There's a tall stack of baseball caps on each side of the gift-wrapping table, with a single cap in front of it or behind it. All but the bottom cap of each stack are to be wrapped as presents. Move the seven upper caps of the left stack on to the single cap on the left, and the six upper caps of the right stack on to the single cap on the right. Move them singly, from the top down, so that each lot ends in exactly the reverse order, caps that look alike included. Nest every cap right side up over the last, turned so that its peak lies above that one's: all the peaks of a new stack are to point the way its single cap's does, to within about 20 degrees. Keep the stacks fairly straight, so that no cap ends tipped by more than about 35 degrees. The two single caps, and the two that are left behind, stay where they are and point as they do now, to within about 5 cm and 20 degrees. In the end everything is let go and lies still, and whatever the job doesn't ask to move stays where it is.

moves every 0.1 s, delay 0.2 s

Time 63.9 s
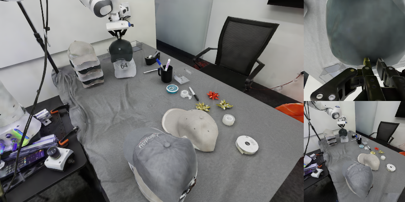C542 R434603531492593537402498483016e375507413

R502528506506498499490
R503525504506498499490
R503521502505498499490
R502519500505499498490
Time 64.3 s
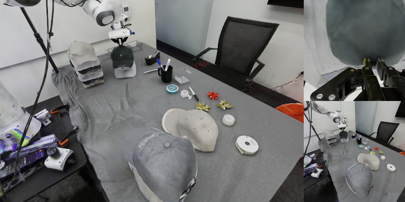C542 R434614532491592538402498482016e377511416

R501516500505499498490
R499514500505499498490
R498509500505498499490
R499505500504498499490
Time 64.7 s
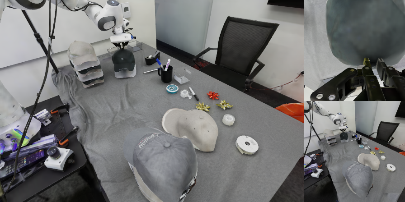C542 R435619531492592538402498482016e378513417

R499502500504498499490
R499501501504499499490
R499501501504499499490
R499501501504499499490
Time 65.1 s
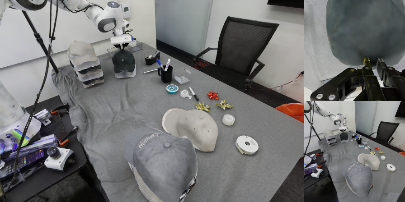C542 R435620531491592539402498482016e379514417

R499500501503499498490
hold
R498498500
R498497500
